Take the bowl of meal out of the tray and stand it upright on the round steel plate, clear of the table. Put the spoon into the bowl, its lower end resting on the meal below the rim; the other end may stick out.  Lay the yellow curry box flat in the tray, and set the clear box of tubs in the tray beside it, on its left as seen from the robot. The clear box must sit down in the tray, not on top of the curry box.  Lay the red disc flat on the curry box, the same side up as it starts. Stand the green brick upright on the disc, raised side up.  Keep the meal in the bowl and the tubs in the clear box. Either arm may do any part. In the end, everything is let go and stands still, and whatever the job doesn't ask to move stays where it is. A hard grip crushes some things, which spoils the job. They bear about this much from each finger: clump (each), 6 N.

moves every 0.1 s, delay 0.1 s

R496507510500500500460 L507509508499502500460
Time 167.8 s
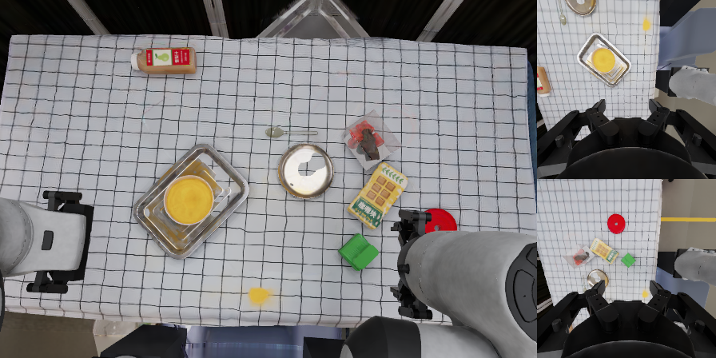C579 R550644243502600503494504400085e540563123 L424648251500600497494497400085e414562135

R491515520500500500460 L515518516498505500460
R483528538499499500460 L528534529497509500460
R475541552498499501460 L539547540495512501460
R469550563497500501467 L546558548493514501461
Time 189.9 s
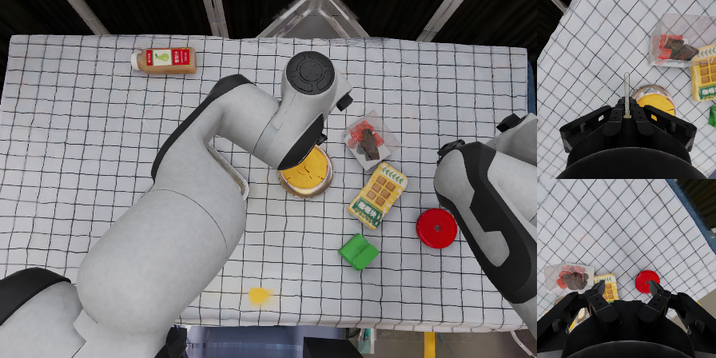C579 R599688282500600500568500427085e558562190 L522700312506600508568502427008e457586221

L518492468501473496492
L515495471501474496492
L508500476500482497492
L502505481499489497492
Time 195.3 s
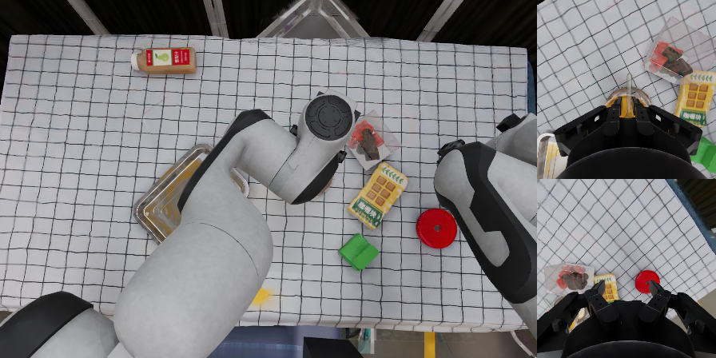C579 R599688282500600500568500427085e558562190 L527705303506599511587500450020e462585215

L502500499
L502500499
hold
L499496498
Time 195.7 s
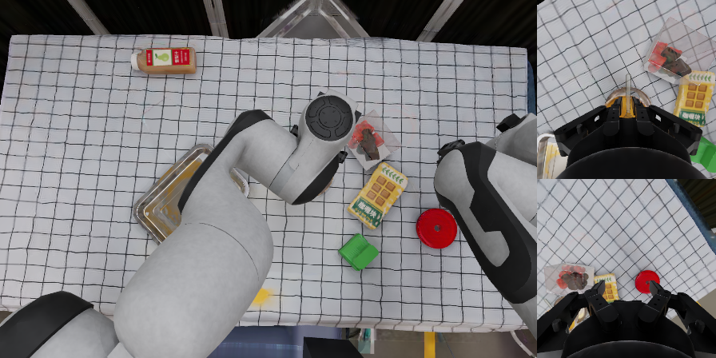C579 R599688282500600500568500427085e558562191 L528705303507599511586500450020e461584215

L497492497
R488502498501498502500 L486480496
R476504496503497503500 L476467495
R458507492505494505500 L451464492499500501500
R446510489507492507500 L429465487498500502500
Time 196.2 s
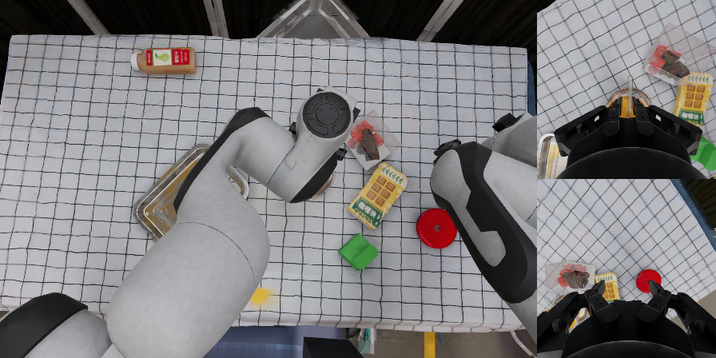C579 R594689282498600500570501428085e557562190 L525701305508599512586499450020e458581214

R437513485509491507500 L411469481496500503500
R434515482509490507500 L403473477496500503500
R444521482509491506500 L403474474496500503500
R456526483508493504500 L406475472496500502500
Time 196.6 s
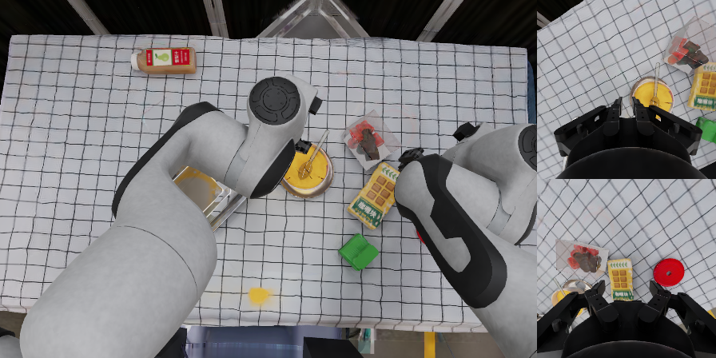C579 R575695280490599505575511434085e554561190 L501694306506599510586500450020e448573211

R475531487506495502500 L409475472496500502500
R489536490505497501500 L411475472496500502500
R498538495504498500500 L411477472496500502500
R501538498503499500500 L412478471496500501500
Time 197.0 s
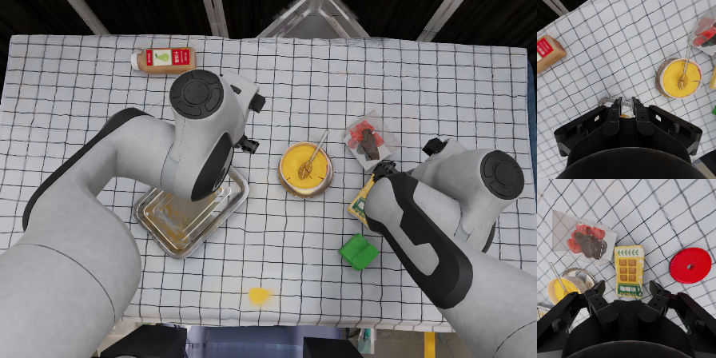C579 R568703278488599507577514437085e554562192 L478689304504600509587501450020e438566206

R501533499 L412482471495500501500
R501528500 L412486472495500501500
R502517501503499500500 L413490472495501501500
R502509503503499500500 L414492473496501502500
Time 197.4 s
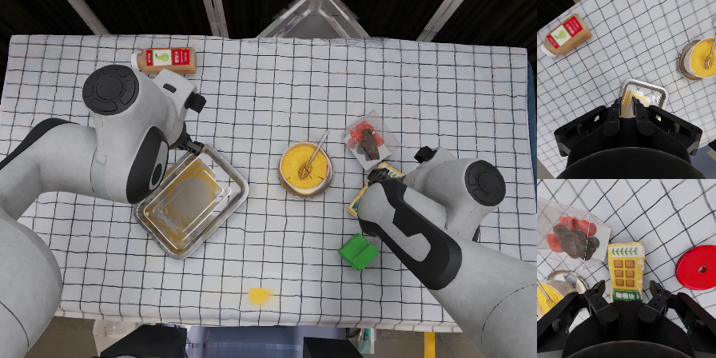C579 R568713276487599507576514437085e557565198 L448685302503600506587500450020e428561199

R502503504503499500500 L415494474496501502500
R502500504503499500500 L416494474496501502500
R502500503503499499500 L416495475495501502500
R502501502503499500500 L416495475495501502500
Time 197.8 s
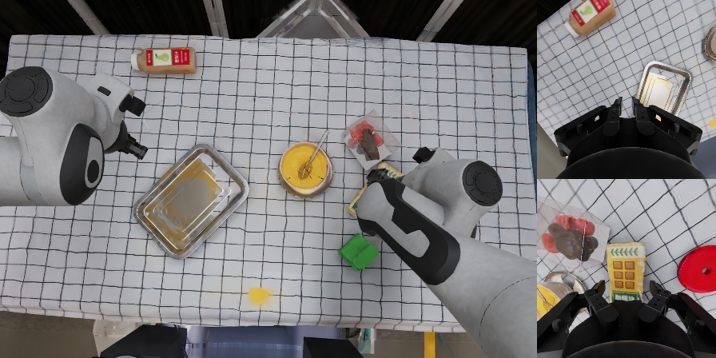C579 R568714277487599507577515437085e557566199 L425684300502600505587500450020e422559197

L421495476495501502500
L425495477495501502500
R500501498 L441495480496501502500
R500501497 L454495483496501501500
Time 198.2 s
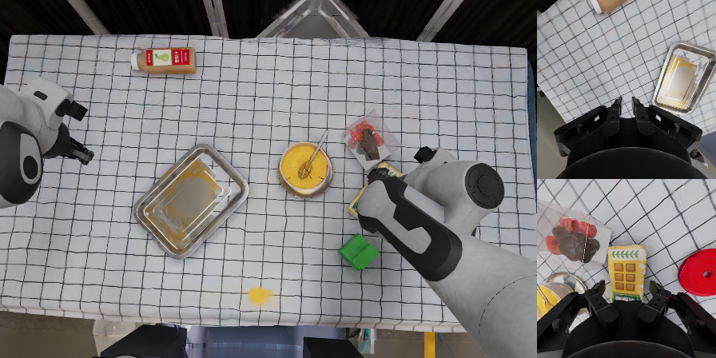C579 R569714278487599510577516438085e557566199 L398684296501600502587501451020e417558196

R500500497 L475495486496501501500
R500500498 L489496489497502501500
R501499498 L498497491497501501500
R501499499 L500497491497501501500
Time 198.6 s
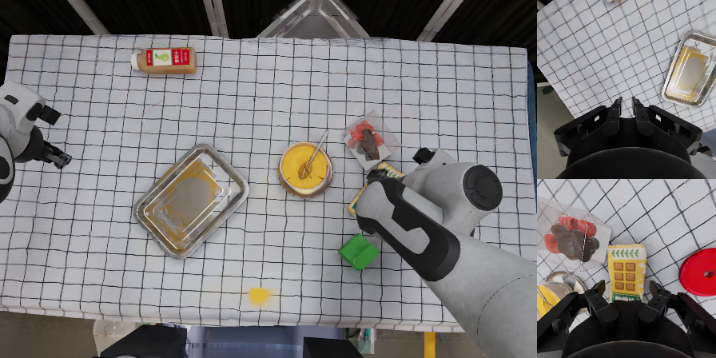C579 R568714277487599510577516438085e557566200 L391683295500600502587501451020e415558196

R501498499 L500497491497501501500
L500497491497501501500
L500497492
L500496494
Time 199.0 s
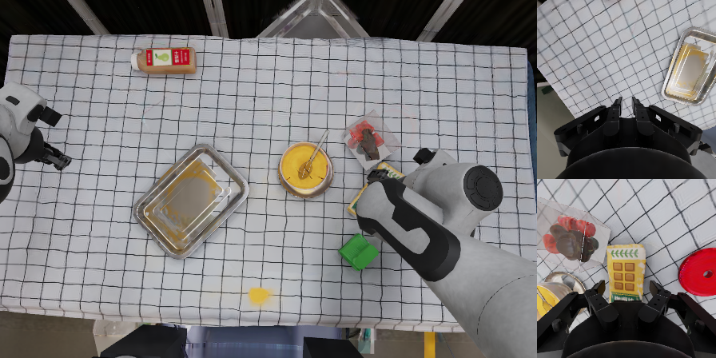C579 R569714277487599510577516438085e557566200 L391683294500600500586500449020e415558195

L500497496
L500498497
hold
L501501499
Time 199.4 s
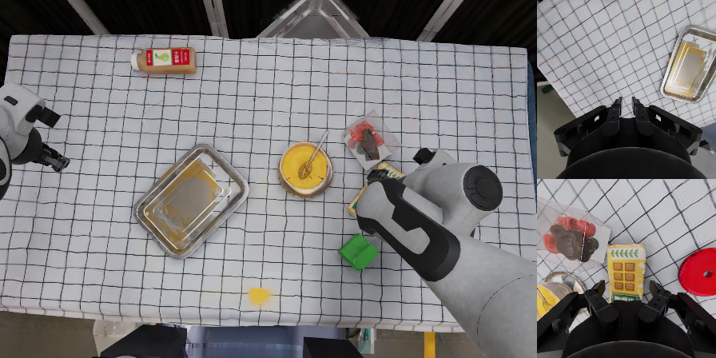C579 R569714277487599510577516438085e557566199 L391682293499600499586500449020e415558194

L501502499
L501502499
L500502499
L500502499
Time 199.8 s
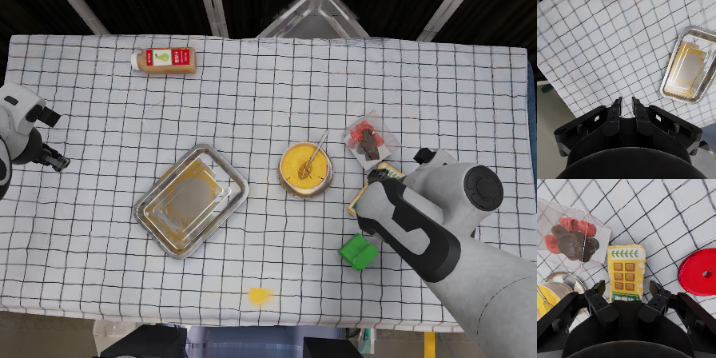C579 R569714277487599510577516438085e557566199 L392682293499600499586500450020e415558194

hold
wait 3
R500505500
R499510500
R499515500
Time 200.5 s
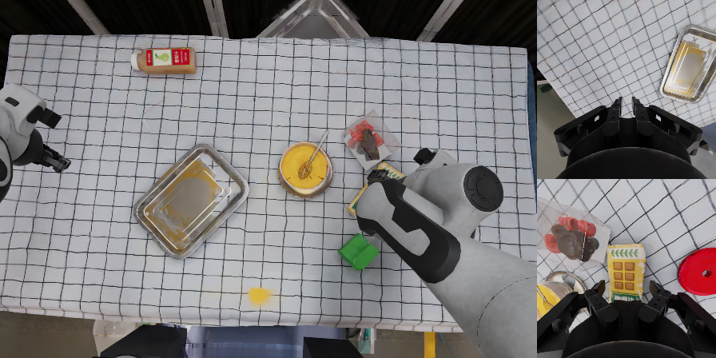C579 R569714277487599510577516438085e557566199 L392682293500600499586500450020e415558194

R499519501
R499518504
R498515506
R495512510
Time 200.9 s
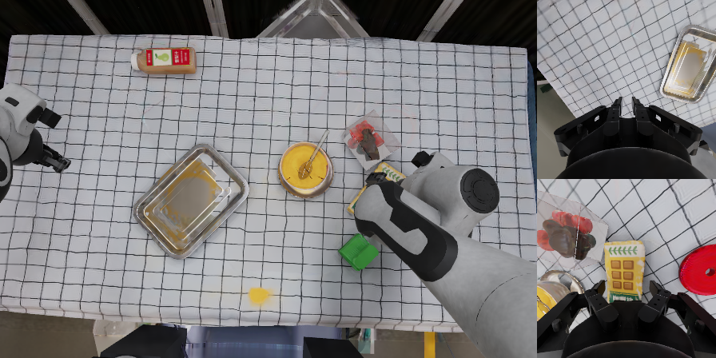C579 R568717276487599509577516438085e557567200 L392682293500600499586500450020e415558194

R493509513
R494510513
R496513512
R498516511
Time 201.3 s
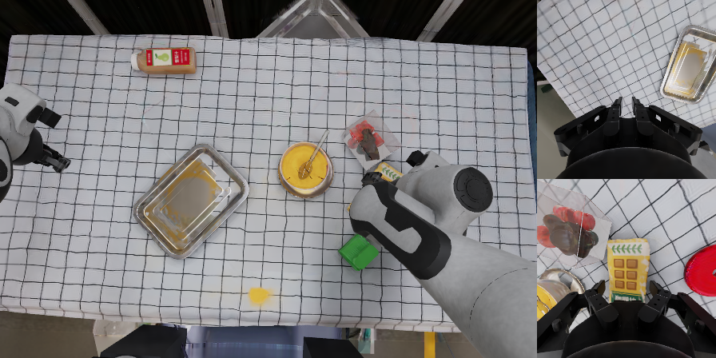C579 R566717276487599509578516440085e557567201 L392682293499600499586500450020e415558194

R499518511
R500517511499502497500
R501515510497502495500
R501513510496501493500
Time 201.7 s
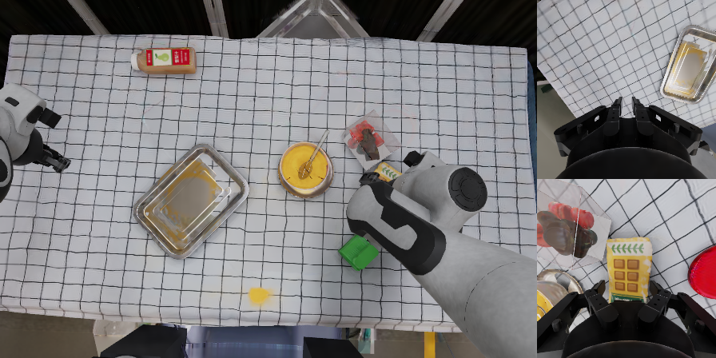C579 R566720277489599508578514439085e556568204 L392682293499600499586500450020e415558194

R501512509495501492500
R501512508494501492500
R502512506493502491500
R502511506494502494500
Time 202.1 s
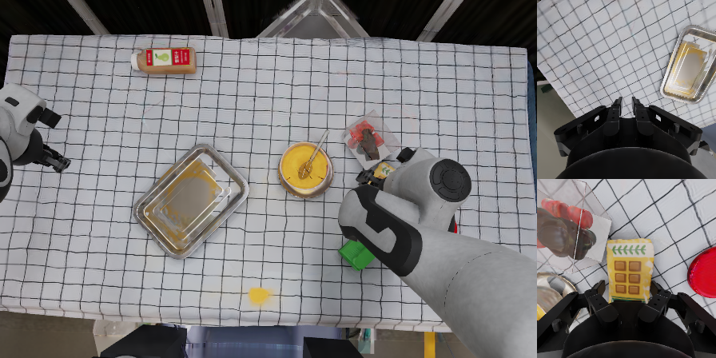C579 R566721277496600504579505439085e552569206 L392682293499600499586500450020e415558194

R502510506495501496500
R503509506497501498460
R504509505497501498460
R504509505498501499460
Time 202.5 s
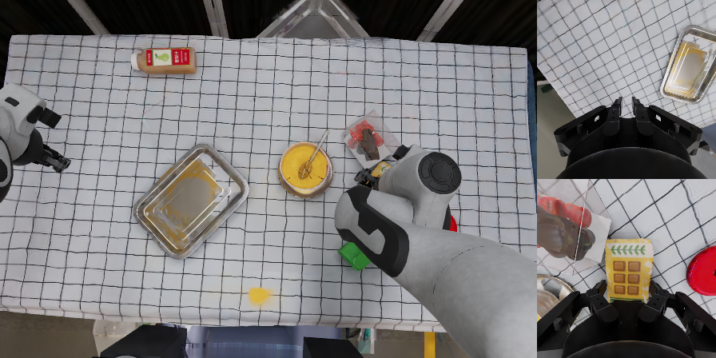C579 R565720278499600502579502439073e550570207 L392682293499600499586500450020e415558194

R503510505498501498460
R503511505498501499460
R503511505498501499460
R503511505
